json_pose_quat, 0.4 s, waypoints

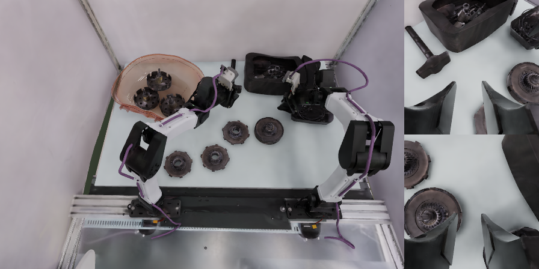R 413 -217 130, 42 70 -57, 86 -50 1, 34. L 429 -10 194, 68 -67 -29, -70 -72 3, 35. Camera -156 64 950, 46 6 -88, 2 -100 -6
{"right": {"position": [0.413, -0.217, 0.130], "rotation": [0.226, -0.768, -0.444, -0.403], "gripper": 0.034}, "left": {"position": [0.429, -0.010, 0.194], "rotation": [0.235, 0.747, -0.294, 0.548], "gripper": 0.035}}

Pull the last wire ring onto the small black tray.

{"right": {"position": [0.405, -0.213, 0.124], "rotation": [0.241, -0.770, -0.446, -0.388]}, "left": {"position": [0.390, -0.070, 0.164], "rotation": [0.282, 0.717, -0.376, 0.515], "gripper": 0.036}}
